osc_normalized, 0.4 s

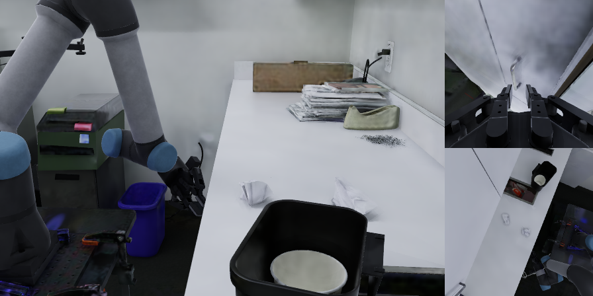R 362 257 -91, 56 -70 -44, 56 -6 82, 23. Camera 437 -780 409, -1 95 -31, 100 1 0

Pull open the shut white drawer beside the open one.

[0.001, -0.011, -0.002, -0.008, 0.002, 0.014, 0.46]
